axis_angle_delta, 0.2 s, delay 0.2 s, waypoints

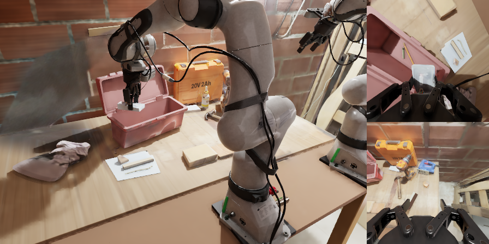R 353 -337 384, 48 1 -87, -1 -100 -1, 90. L 593 453 171, -6 7 -100, -75 66 9, 60. Camera -408 725 633, 78 -41 -48, -47 -88 0

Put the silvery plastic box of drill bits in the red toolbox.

left position: 0.7 0.3 -9.3; rotation: -0.67 -0.74 0.05 1.0; gripper: 2.0
